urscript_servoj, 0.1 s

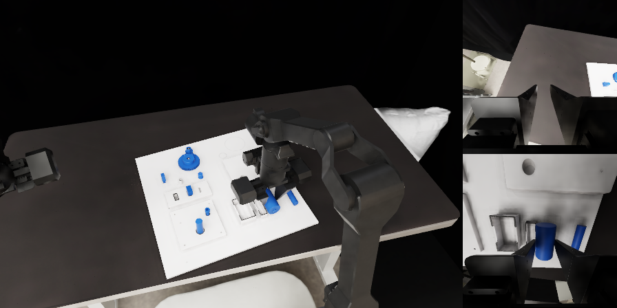R joints 8 106 73 -57 0 -2, 326 -207 41, -1 0 -100, 17 -99 0, 30. L joints 10 82 74 -45 -1 -2, 370 318 201, 58 12 -81, 21 -98 1, 22. Camera -122 -4 708, 67 -16 -72, -23 -97 0
servoj([0.1328, 1.8556, 1.2752, -1.0012, 0.0011, -0.0405]) # right
rq_move(167) # right
servoj([0.1762, 1.4358, 1.2853, -0.7906, -0.0158, -0.0368]) # left
rq_move(191) # left

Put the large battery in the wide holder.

servoj([0.1333, 1.8430, 1.2977, -1.0345, 0.0022, -0.0399]) # right
rq_move(187) # right
rq_move(190) # left
